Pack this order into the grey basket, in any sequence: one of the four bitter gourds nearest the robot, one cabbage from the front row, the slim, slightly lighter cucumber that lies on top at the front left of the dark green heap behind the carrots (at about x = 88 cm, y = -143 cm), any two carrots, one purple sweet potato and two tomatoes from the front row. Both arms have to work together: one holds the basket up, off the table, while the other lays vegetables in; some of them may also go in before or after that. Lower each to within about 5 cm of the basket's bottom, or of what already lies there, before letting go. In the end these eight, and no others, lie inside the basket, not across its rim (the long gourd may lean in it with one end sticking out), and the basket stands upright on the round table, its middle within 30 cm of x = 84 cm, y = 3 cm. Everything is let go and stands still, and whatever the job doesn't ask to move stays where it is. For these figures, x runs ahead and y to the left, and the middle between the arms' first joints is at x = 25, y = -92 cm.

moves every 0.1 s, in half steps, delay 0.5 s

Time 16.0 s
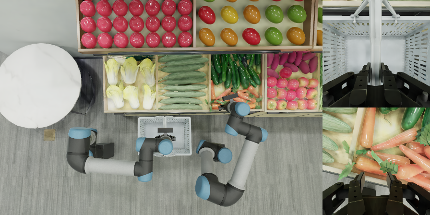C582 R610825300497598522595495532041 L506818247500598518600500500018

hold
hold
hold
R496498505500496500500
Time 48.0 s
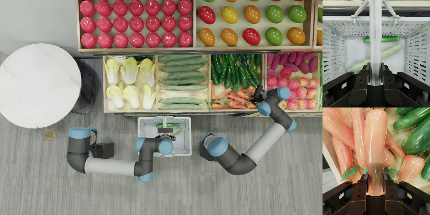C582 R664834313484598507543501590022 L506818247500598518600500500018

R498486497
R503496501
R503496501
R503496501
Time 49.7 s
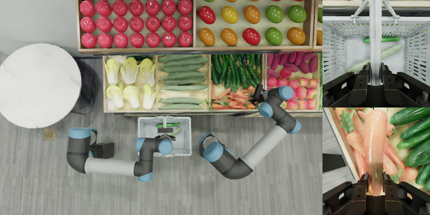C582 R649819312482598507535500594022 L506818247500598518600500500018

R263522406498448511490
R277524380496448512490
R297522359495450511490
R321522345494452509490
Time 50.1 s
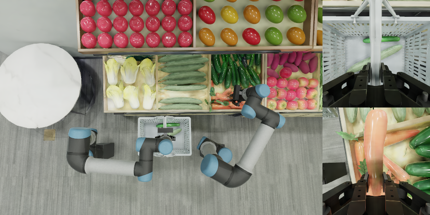C582 R610822310476597502509500600022 L506818247500598518600500500018

R349522339494454509490
R378522341493458507490
R408520352494464506490
R432516374495470503490
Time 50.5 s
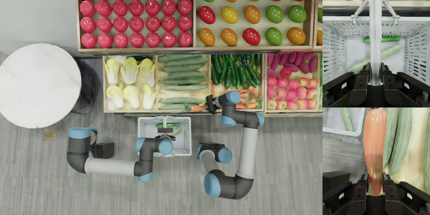C582 R569825291470595492477501597022 L506818247500598518600500500018

R455512405497476502490
R474508440497486502490
R490506471498494501490
R498504489
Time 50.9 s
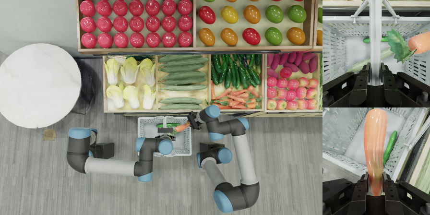C582 R545829263469593480452503587022 L506818247500598518600500500018

R499504496
R501504497
R501504497
hold
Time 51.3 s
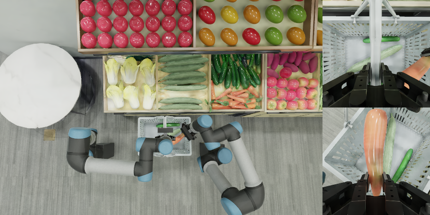C582 R539830250470592475443503582022 L506818247500598518600500500018

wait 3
R496512501499502498490
R486544500496506493490
R472590497490510485490
R463632488488516479490
R462660475487518473490
R467672457488522472490
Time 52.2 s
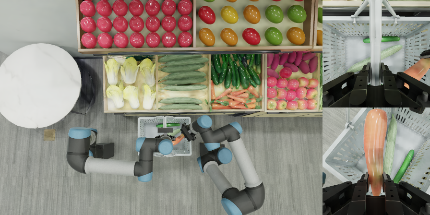C582 R539831250470592475443504582022 L506818247500598518600500500018

R475670445490520471490
R486652437492520474490
R495622443494516477490
R501578458497510485490
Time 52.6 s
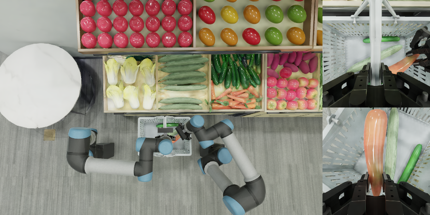C582 R534851248478593471451515586022 L506818247500598518600500500018

R502534482500504493490
R501508494
hold
hold
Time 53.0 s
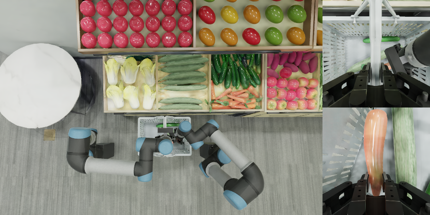C582 R530880237490594468466527590022 L506818247500598518600500500018

hold
hold
R500500500500500500516
R501500502500500500516
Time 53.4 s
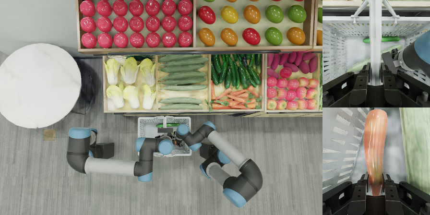C582 R530884235493594468468528590022 L506818247500598518600500500018

R501500502500500500516
R500498500500500500510
R498484511502500503500
R497470521502500506500
R495444539505500511500
R495430549507500514500
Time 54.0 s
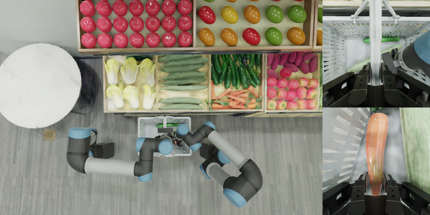C582 R530884235493594468468528590038 L506818247500598518600500500018

R497410560512500518500
R498404562512500518500
R504394560513502520500
R507394558515502519500
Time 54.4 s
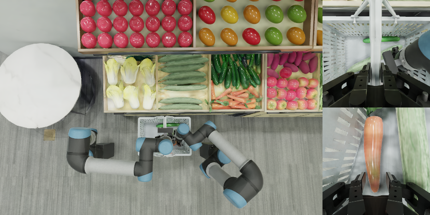C582 R530880238490595469467526591038 L506818247500598518600500500018

R514392553517500518500
R516392549516500516500
R520400540514500514512
R520408533514500514512
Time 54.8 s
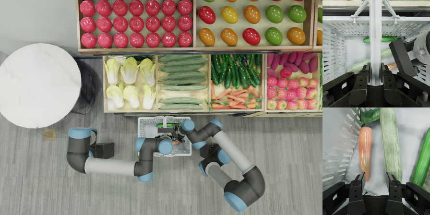C582 R530863248480595476465516592038 L506818247500598518600500500018

R515430522511500509515
R511446517508500509500
R506472508
R503486505
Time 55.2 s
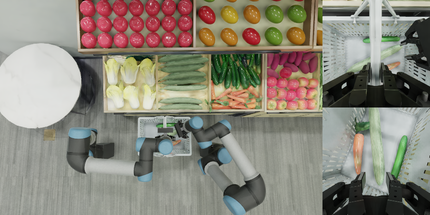C582 R533844257470594485464503593039 L506818247500598518600500500018

R498496501
R498496501
hold
hold
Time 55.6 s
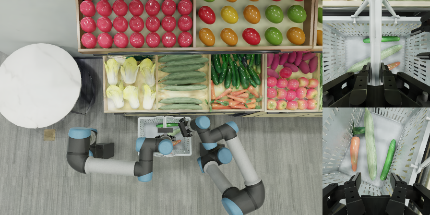C582 R535835260465593490464496593054 L506818247500598518600500500018

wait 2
R507498510
R521496534501502497500
R547494570501504494500
R576494603500506493500
R608492625498506494500
R638488637496508493500
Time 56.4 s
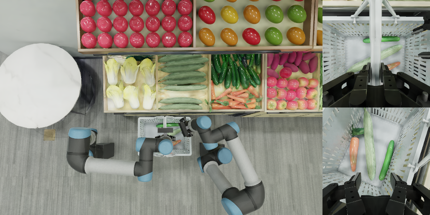C582 R535834261465593491464496593054 L506818247500598518600500500018

R666486636494508494500
R691486627493508497500
R708486609493508500500
R718486585492508503500
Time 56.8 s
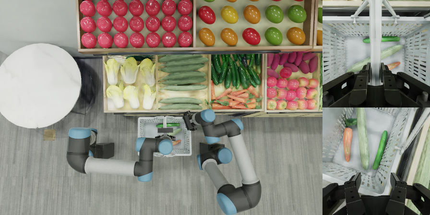C582 R547833277467594492467497594054 L506818247500598518600500500018

R718484559493508504500
R708486534496506508500
R688488514496506508500
R658492498496506508500
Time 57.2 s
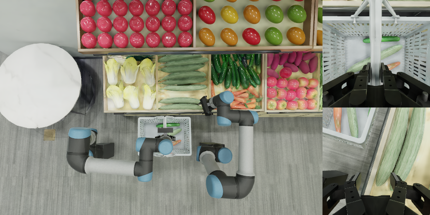C582 R580830300469594490472501596054 L506818247500598518600500500018

R620492492497504507500
R574496491
R533500495
R509502499
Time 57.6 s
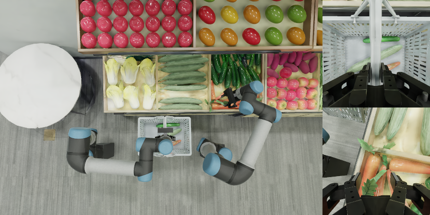C582 R618827308464593488476503597054 L506818247500598518600500500018

hold
hold
hold
hold
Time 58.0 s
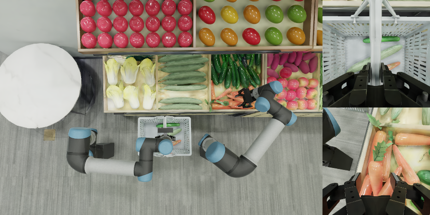C582 R634826307461591488478503597054 L506818247500598518600500500018

R493512497498500504500
R487522495496498508500
R487522495497496509500
R488522496496496508500
R485524496497496507500
R481530496496496508500
R481530496497496509500
